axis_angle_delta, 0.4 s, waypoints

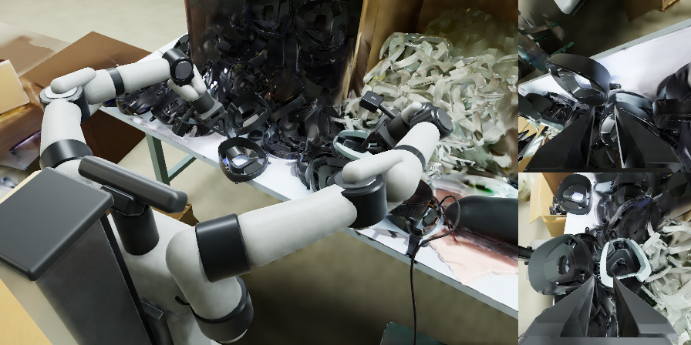R 539 -237 145, 9 61 -79, 100 -9 4, 30. L 485 158 79, 19 -39 -90, 52 82 -24, 31. Camera -304 -370 843, 63 33 -70, 46 -89 0

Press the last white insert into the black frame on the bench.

right position: 0.1 0.6 -0.8; rotation: 0.75 0.11 -0.66 0.4; gripper: 3.0
left position: 0.2 0.0 -0.5; rotation: 0.63 -0.76 0.16 0.6; gripper: 3.2
